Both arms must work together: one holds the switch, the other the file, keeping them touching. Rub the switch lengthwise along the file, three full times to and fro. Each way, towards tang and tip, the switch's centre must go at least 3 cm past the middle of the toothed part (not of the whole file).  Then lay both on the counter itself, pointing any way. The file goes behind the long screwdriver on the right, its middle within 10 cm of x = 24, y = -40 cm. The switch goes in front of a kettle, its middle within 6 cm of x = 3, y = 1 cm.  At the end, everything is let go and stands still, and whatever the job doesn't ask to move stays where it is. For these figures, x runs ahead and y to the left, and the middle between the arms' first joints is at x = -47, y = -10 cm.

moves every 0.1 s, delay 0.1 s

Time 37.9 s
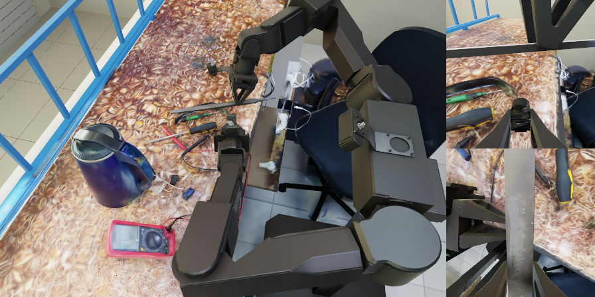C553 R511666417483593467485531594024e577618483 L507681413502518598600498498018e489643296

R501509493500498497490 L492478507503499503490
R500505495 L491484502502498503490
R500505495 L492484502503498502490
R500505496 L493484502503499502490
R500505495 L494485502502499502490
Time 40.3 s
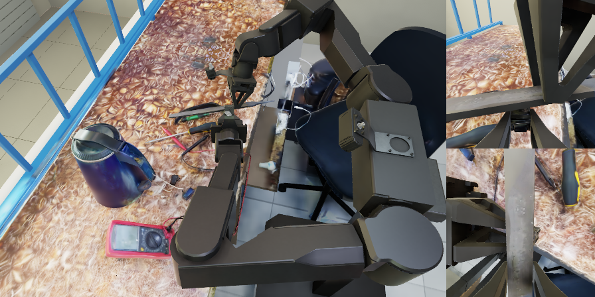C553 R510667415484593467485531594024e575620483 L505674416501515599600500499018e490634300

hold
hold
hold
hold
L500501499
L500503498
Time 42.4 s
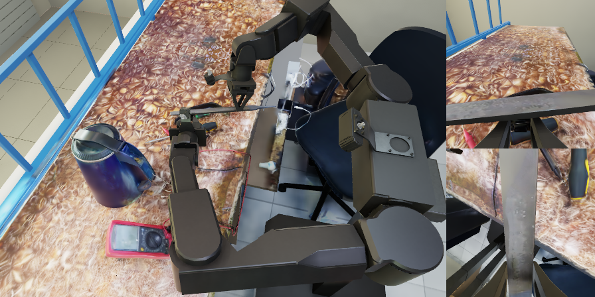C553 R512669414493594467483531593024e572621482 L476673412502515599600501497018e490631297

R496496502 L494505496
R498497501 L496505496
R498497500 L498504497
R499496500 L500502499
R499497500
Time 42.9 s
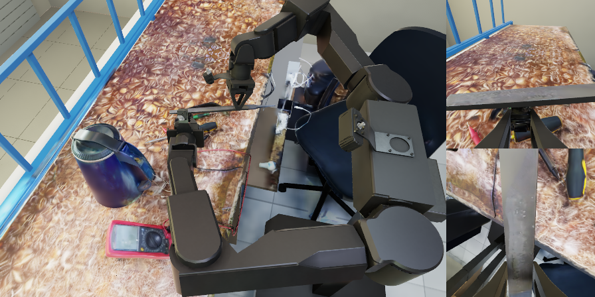C553 R511669415493594467484532594024e572621482 L474673411501515599600501499018e490631297

hold
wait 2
L500499501
L500496502
L500494502
L500492503
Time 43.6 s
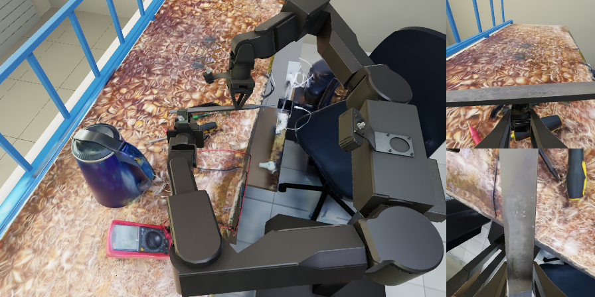C553 R511669415493594467484532593024e572621482 L474673411501516599600500499018e490631296

L500493503
L500494503
L500494503
L500494503
L501494503
L501494503
L501494503
L500494502
L500495502
L500496501
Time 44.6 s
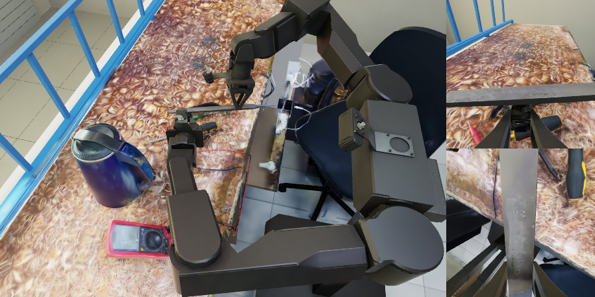C553 R511669415493594467484532593024e572621482 L474673411501516599600500499018e490631296

L500497501
L500497501
L500498501
hold
L500497501
L499495501
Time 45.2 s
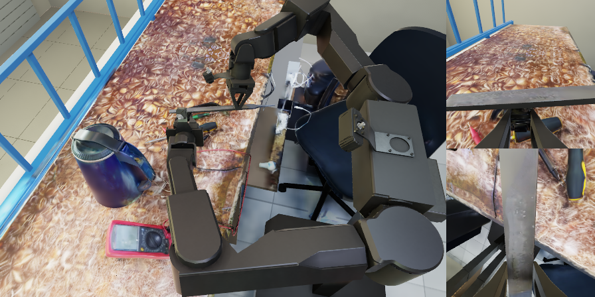C553 R511669415493594467484532593024e572621482 L474672411501515599600500499018e490631296

L499493502
L499493502
L500494502
L501495502
L501495503
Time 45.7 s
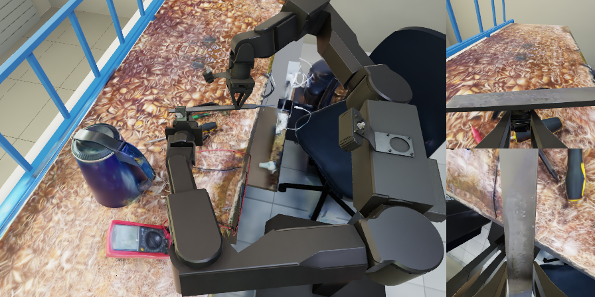C553 R511668415492594467484532593024e572622482 L473671411500516599600500500018e490630296

L501495502
L501495502
L501495502
L501496502
L501496502
L501497502
L501498502
L501499502
hold
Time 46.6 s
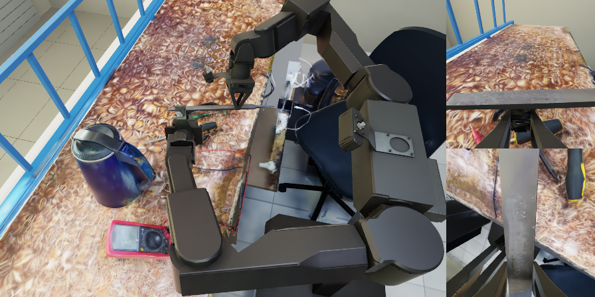C553 R511668415492594467484532593024e572622482 L473670411500516599600500500018e490629296

hold
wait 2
L508502501
R500500500501500499490 L514503501
L534506503
R499500499501499499490 L548507504500503499490
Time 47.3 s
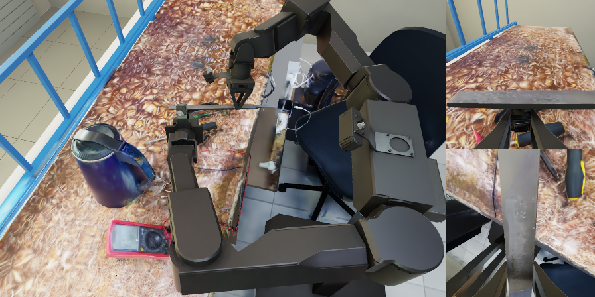C553 R511668415493594467485532594024e572621482 L474670412497515599600501503018e490629297

L563510504499505499490
R498500499501499498490 L567512504499505499490
L569513505499506498490
R498499501 L569513506499507498490
L556511503499507498490
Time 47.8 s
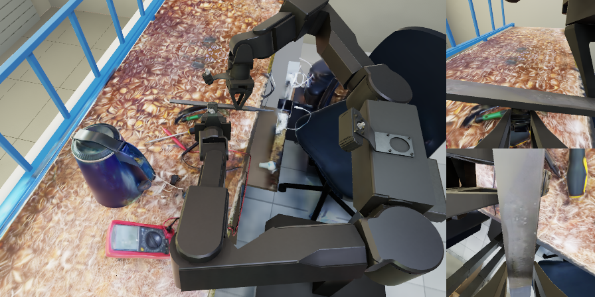C553 R512669415496595468484531594024e571621482 L494671415494514599600503505018e490630298

L544509501499507498490
L521507498499504498490
L508506497499504499490
L488505494499504499490
R499500500500500499490 L468503492
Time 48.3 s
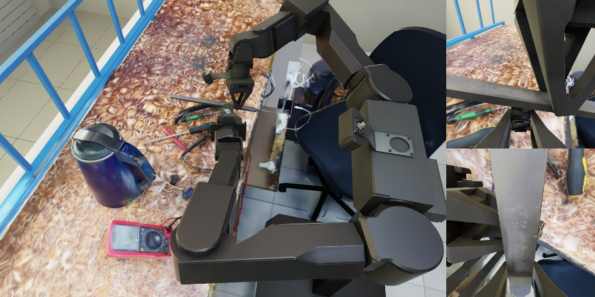C553 R512668415496595468484531594024e571621482 L504673416501515599600500499018e490631301

L447499490
R501501499500499498490 L431496488499495502490
L428497488499493502490
R500499500500500498490 L435499488499494501490
L453501490499495501490
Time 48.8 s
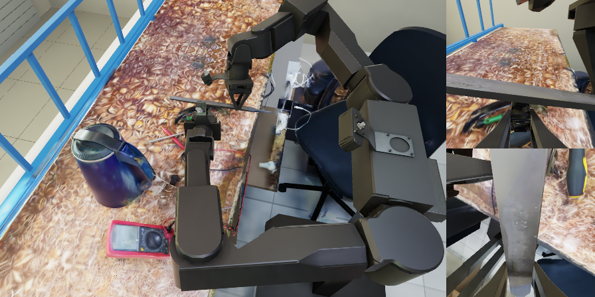C553 R511669415498595468484531594024e570621481 L485670415506514599600500494018e490629298

R500499500500500498490 L463502491499495501490
L488505493
R500499500500499498490 L502507495
L525510498
R499499500500500498490 L543512499
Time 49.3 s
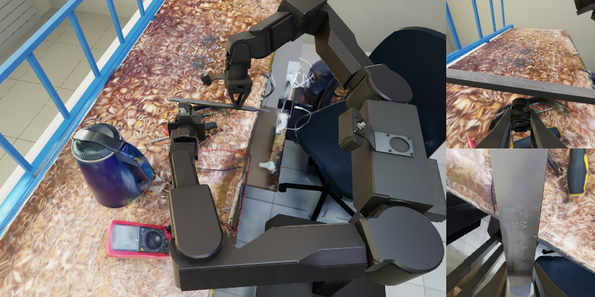C553 R511669415500595468484531594024e569620481 L476668414499514599600502500018e490629298

L557515499498503498490
R500499500500499498490 L562516499498503498490
L562516500498504498490
Re499493497 L561515501498505498490
Re499493497 L552514503498506497490
